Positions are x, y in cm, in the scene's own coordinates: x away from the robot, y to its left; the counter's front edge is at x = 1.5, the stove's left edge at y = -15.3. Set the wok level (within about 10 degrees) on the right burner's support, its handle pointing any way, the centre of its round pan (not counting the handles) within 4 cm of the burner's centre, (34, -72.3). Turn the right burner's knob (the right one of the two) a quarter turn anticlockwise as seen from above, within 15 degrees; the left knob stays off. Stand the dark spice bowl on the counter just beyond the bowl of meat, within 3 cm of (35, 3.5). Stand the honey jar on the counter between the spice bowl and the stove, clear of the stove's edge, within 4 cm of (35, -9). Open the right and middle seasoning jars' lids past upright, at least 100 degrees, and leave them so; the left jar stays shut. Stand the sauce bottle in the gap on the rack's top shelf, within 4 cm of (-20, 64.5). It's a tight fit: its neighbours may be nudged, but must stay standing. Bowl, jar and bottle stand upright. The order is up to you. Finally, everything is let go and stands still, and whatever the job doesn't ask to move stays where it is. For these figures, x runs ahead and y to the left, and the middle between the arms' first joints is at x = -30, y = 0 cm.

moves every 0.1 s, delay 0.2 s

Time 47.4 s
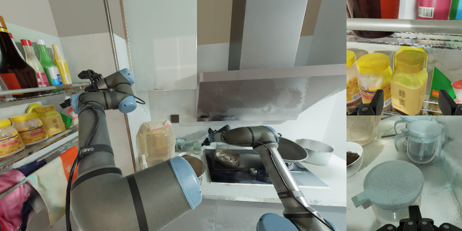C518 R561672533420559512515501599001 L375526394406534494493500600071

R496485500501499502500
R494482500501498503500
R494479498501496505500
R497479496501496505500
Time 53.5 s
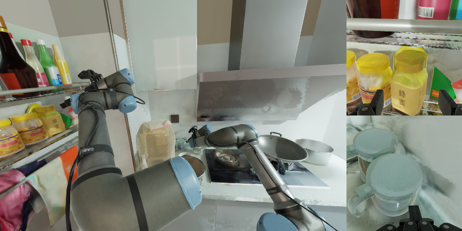C518 R524671550441566546554489584001 L375526394406534494493500600071

R494502502
R498499501
R498496500
R499493500
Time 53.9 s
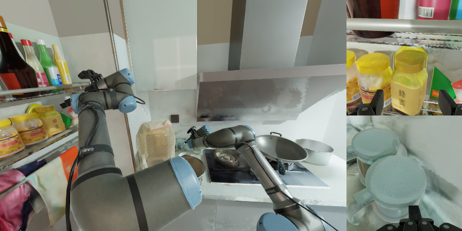C518 R523672551441566547554489584001 L375526394406534494493500600071

R498490500
R497485502502497503500
R495484503503494505500
R495481503505490508500
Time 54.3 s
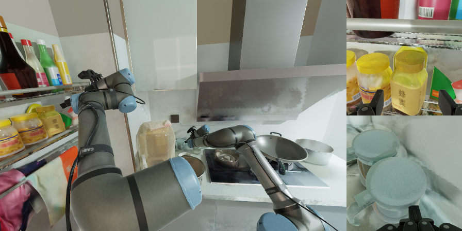C518 R522670551440566546553489584001 L375526394406534494493500600071

R496484501505489509500
R496482495506488509500
R496481491506489509500
R497485485504492506500
